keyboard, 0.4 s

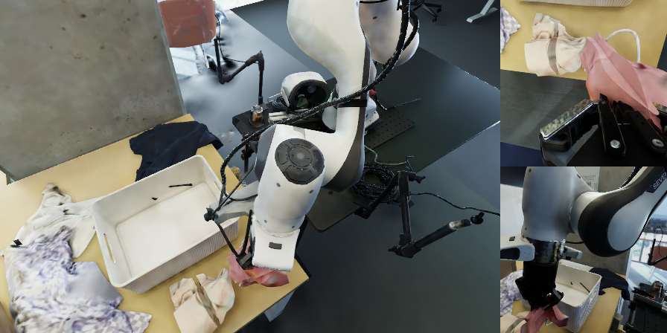R 19 609 181, -14 98 -10, 78 18 60, 9. Camera 868, 0 80 60, 100 0 0

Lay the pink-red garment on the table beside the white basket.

> f47 x9
